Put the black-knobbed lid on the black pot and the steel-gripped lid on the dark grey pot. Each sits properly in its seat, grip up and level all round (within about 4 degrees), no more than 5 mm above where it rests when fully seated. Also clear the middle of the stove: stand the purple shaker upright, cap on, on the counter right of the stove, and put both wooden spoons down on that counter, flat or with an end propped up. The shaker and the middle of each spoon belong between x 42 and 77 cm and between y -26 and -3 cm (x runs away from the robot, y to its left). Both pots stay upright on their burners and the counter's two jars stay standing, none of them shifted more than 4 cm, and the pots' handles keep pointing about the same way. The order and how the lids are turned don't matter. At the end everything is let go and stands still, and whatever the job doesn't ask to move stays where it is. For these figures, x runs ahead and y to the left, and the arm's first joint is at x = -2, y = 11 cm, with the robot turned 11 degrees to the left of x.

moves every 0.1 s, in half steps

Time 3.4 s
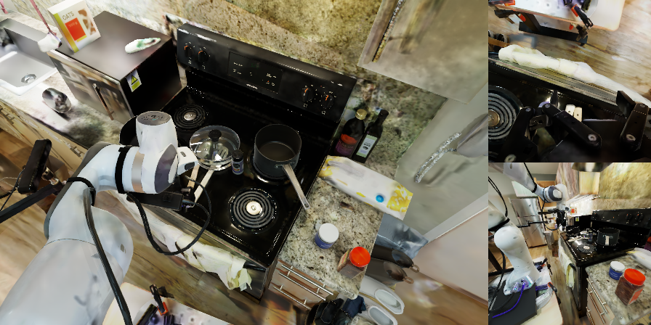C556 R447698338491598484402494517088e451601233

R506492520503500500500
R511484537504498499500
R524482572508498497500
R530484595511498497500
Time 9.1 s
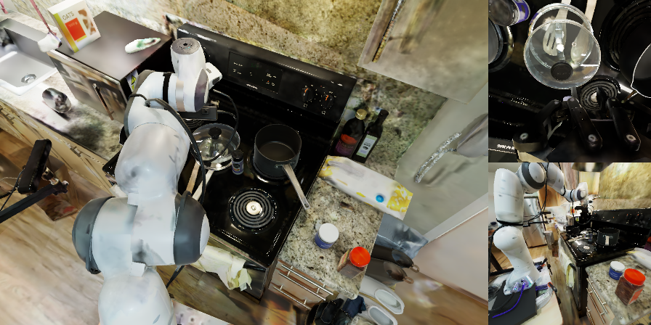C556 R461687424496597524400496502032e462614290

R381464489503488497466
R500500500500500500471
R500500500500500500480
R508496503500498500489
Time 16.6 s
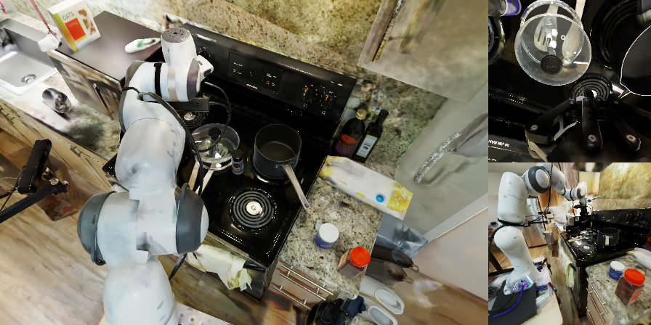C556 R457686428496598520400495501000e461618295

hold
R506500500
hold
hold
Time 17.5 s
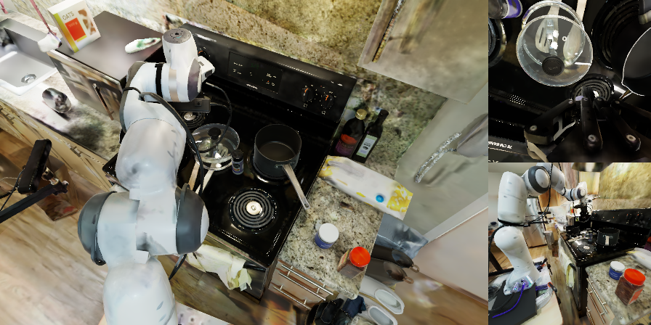C556 R460688427496598519400496503008e461618295

R558554487497508500540
R561558487497510500540
R547546490497508500540
R531534494499506499540
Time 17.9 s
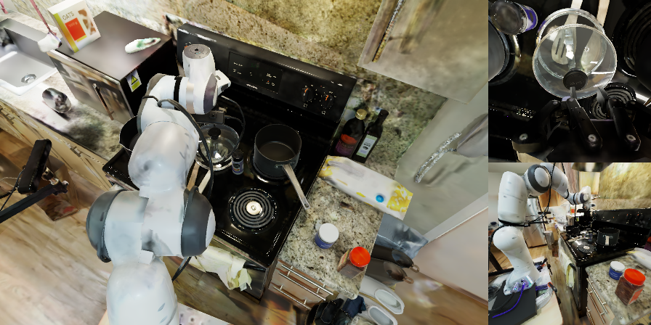C556 R471698425497599517401496509041e464618295

R513514499500502500540
R504504499500500500538
R499498501500500500530
R499498501500500500521
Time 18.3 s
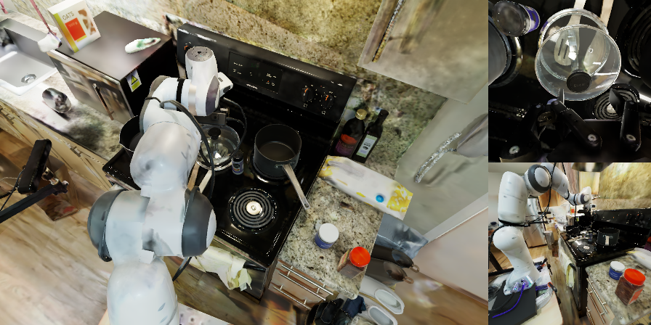C556 R472699425497599517401496510075e464618295

R500500500500500500513
hold
hold
hold
R501520507
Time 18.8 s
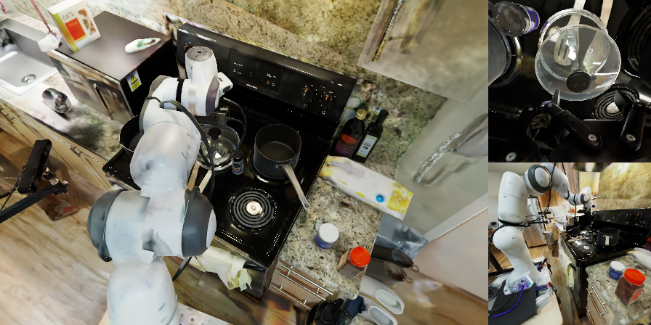C556 R472700425497599517401496510084e464619295

R503538511
R504558516503500500500
R504560516
R503554511
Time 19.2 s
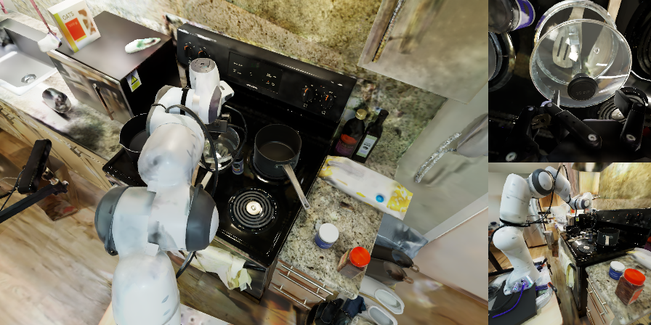C556 R473711427497598518401495510084e465621299

R503552511
R501542510
R501534507
R501520504
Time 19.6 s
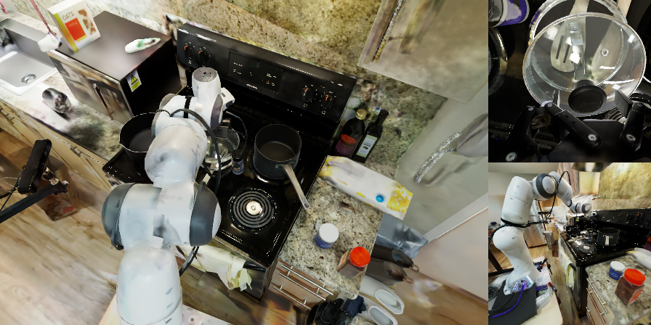C556 R473719429497598518401495510084e466624302

R500512503
R500506503500500500460
R500502500500500500460
R501500501500500500460
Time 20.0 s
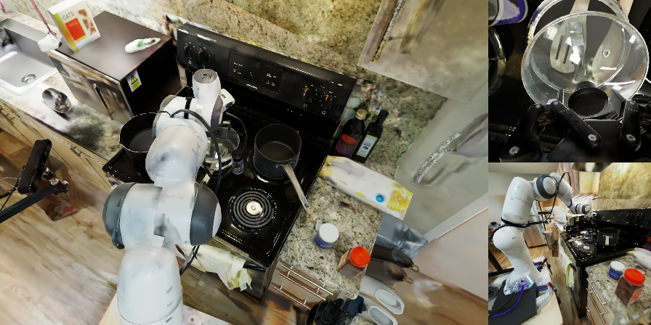C556 R473720429497598518401495510067e466625302

R501500501500500500460
R501500501500500500460
R500500500500500500460
R500500500500500500460
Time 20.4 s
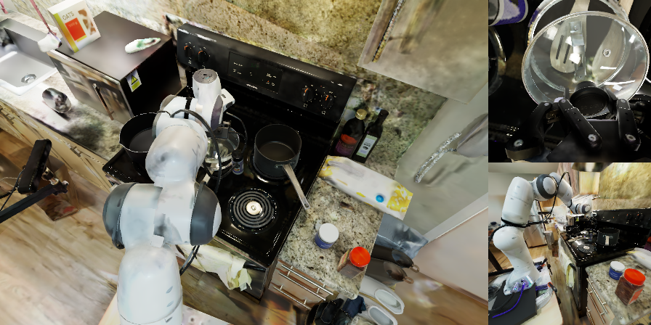C556 R473720429497598518401495510055e466625302

R500500500500500500460
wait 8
R500496500
R500490500
R500484500
R500478500
R500480500
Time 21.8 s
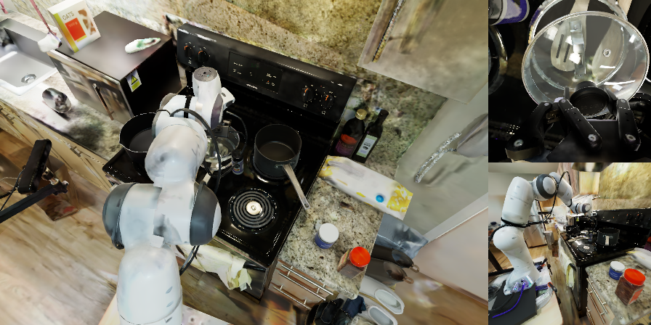C556 R473718429497598517401495510055e466625302

R499488499
R500494500
R500494500
R499494501
R499494501
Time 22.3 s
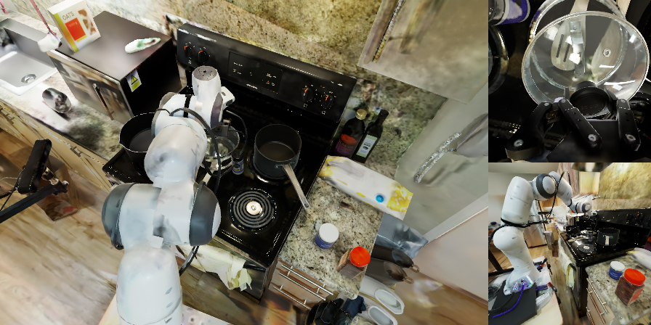C556 R473717429497598518401495510055e466624302

R500496500
hold
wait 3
R500490500
R500478500
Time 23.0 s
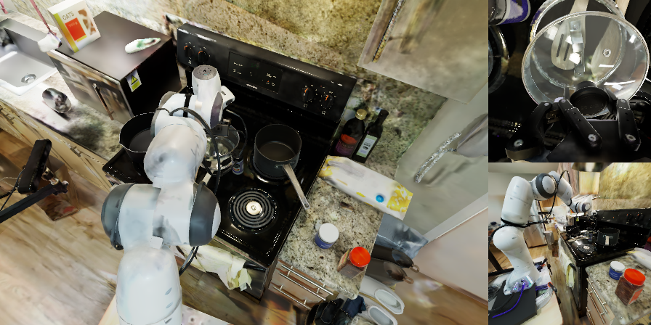C556 R473716429497598518401495510055e466624301

R500462500
R499452499
R497440500
R497432500
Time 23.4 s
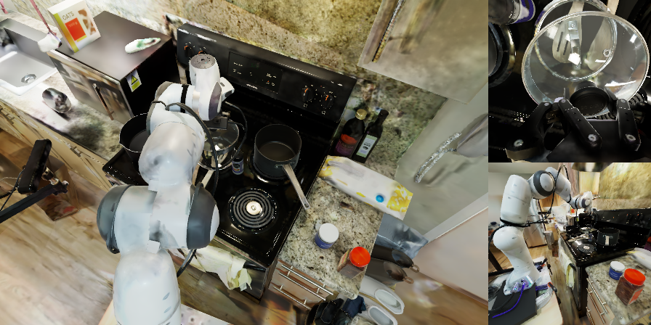C556 R473705429497598518401495509055e465622299

R484428499501496499490
R472430497501492499490
R450448496504492499490
R442462496504494499490
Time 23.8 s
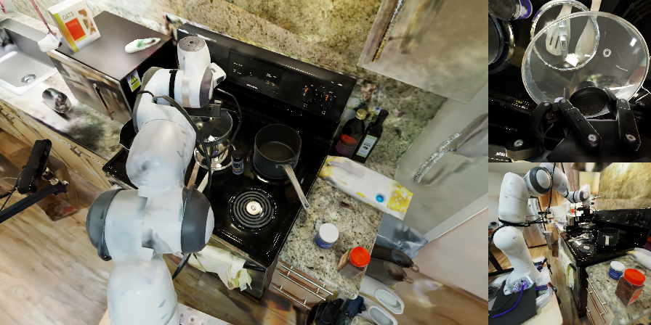C556 R465692428496598520400495504055e463619296

R456482496
R452488494501496499490
R446488497503492497490
R450490496503494497490
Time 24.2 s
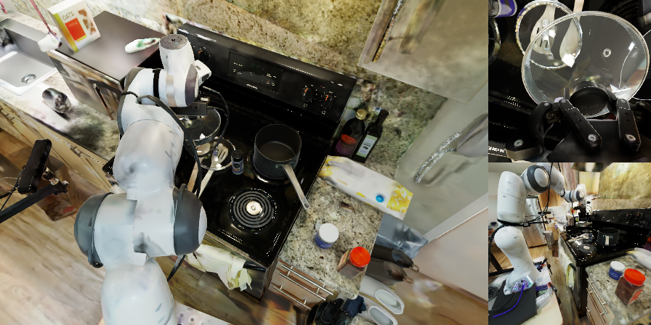C556 R454689427496598521400496500055e460617294

R449494494503496497490
R450498496503494497490
R450498499504494499490
R446498497504496499490
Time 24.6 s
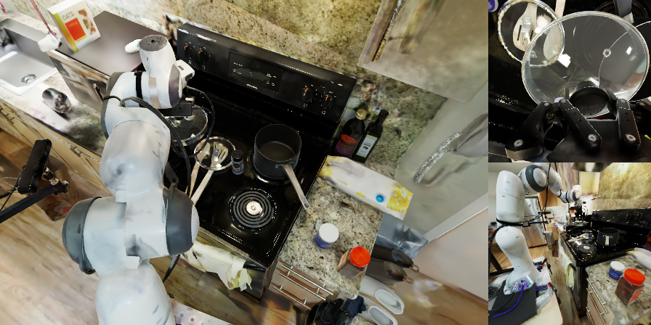C556 R443688426496597523400497495055e457615292

R449500494504496499490
R452502497
R445500496503496497490
R449500497503494497490
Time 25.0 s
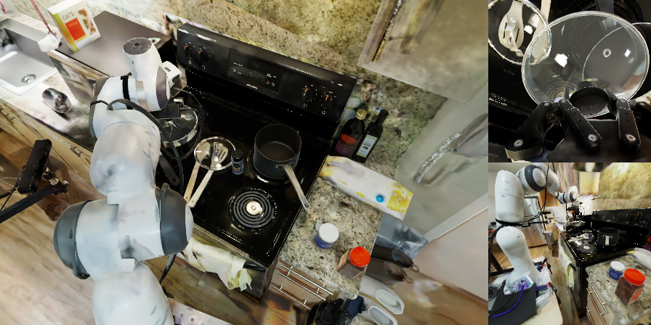C556 R433688425496597524400498492055e455615291

R452500497503494500490
R448500496504494499490
R455500497504494499490
R448500496
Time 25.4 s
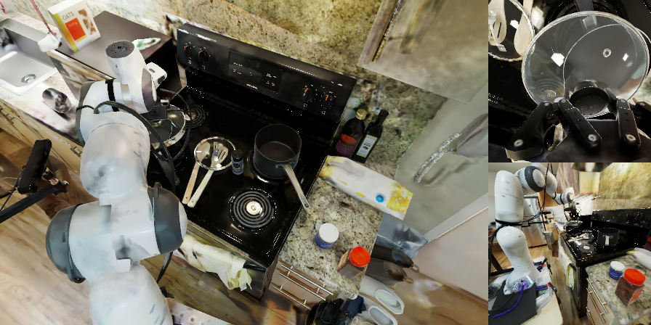C556 R421688423494596526401498487055e452614290

R456500496501498499490
R475500500503498497490
R473500501503496497490
R473500501
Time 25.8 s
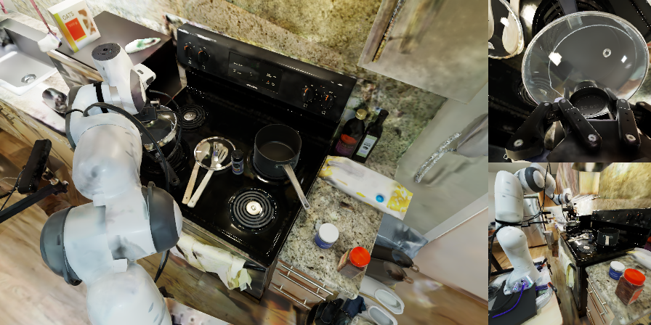C556 R414688422495596526401499484055e450614290

R483500503
R484500504503500500490
R484502504
R483502503503498500490
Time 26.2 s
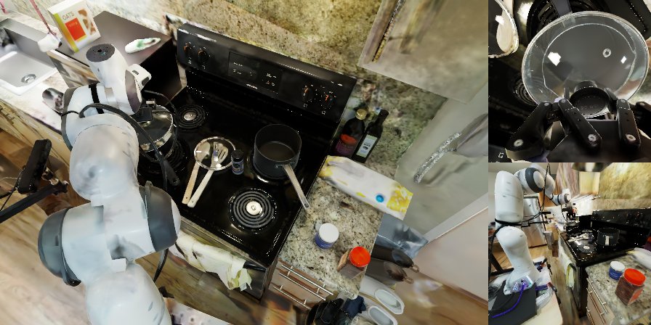C556 R411688422494596527401499484055e450614290

R486502503
R489500503
R494500503
R497500503
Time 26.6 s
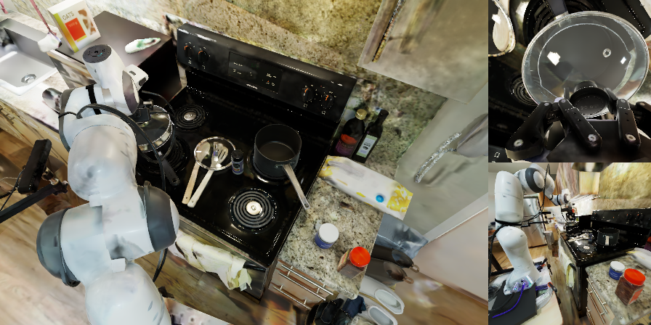C556 R409688422494596528401499483055e449614290

R499500504
R499500504
R499500504
R499500504
R499502504
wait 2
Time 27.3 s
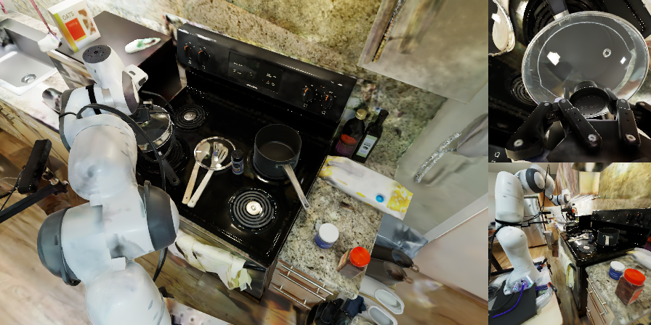C556 R409688422494596528401499483055e449616291

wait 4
R492512511493500499490
R482524524486500497490
R480530531486500497490
R492528528490500499490
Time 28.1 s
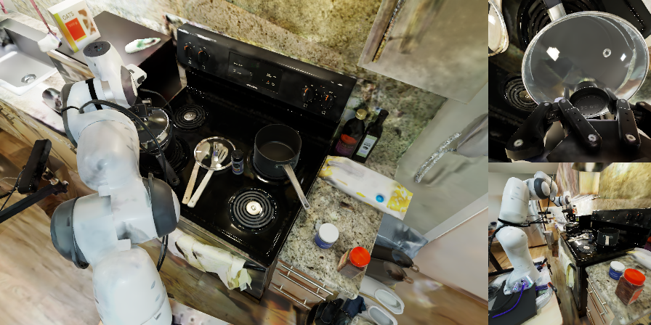C556 R406694427496598520401499483055e447622299

R501520513
R501516507
R497518506
R499520504
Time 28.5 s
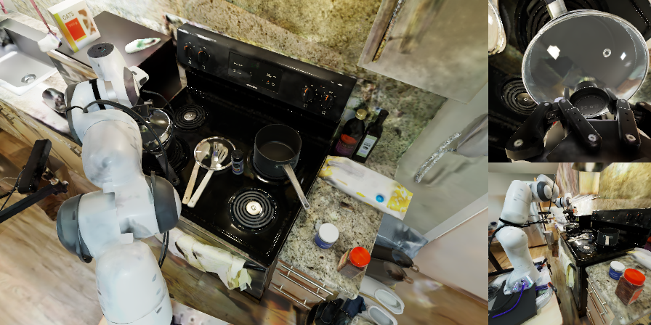C556 R406697428496598519401499483055e446624302

R501522501506500500490
R501520496508500500490
R500512494508500500490
R501510493506500500490
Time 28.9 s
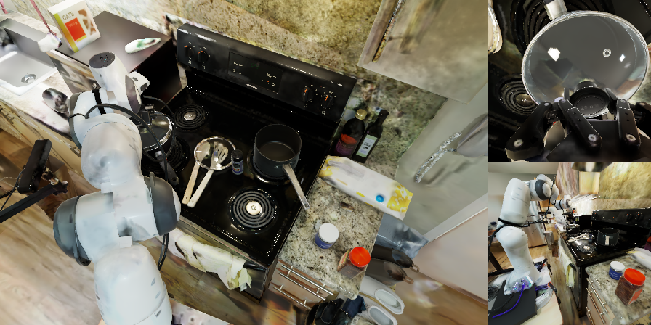C556 R406701428496597523401500483055e447623300

R504508496506500503490
R503514494507500501490
R503510494
R500506494
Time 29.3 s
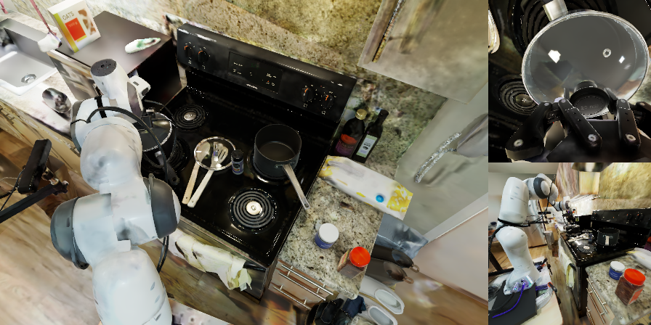C556 R406703427495596527401500483055e447621298

R501506496501500501490
R503506497501500501520
R503506497501500501520
R503504497500500500520
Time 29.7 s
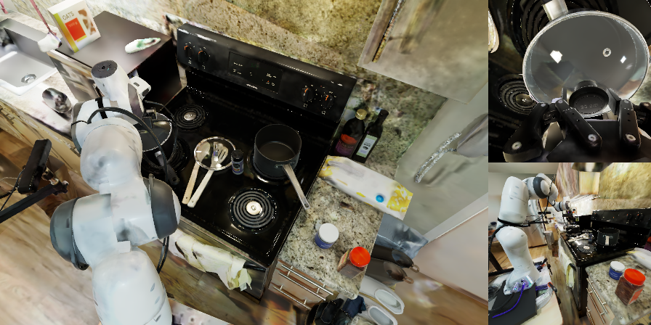C556 R406703428495596528401499484066e448621298

R501504496500500500513
R501506496500500500505
R501506496
R500504497
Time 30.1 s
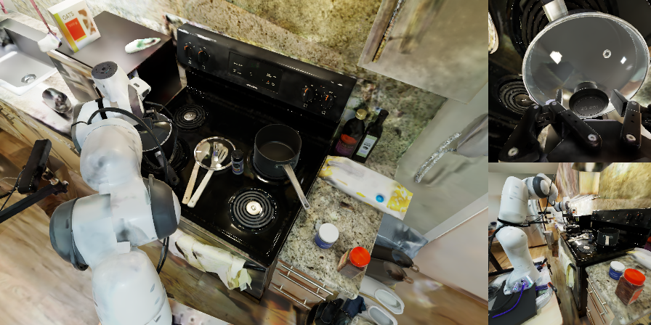C556 R406704427495596528401499483075e448620297

hold
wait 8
R500472500
R500444500
R516432496
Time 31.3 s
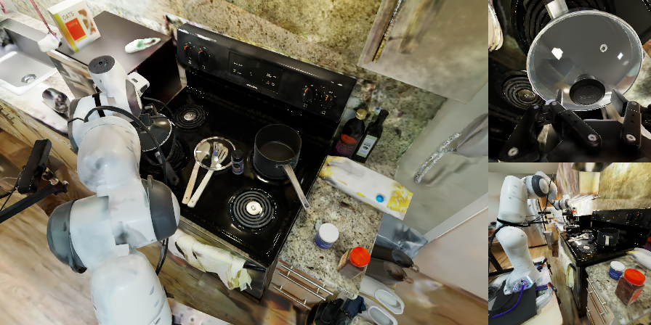C556 R407697427495596529401500484075e448619296

R530442493496500499500
R562474491494502500500
R582490488492504500500
R612500481490504501500
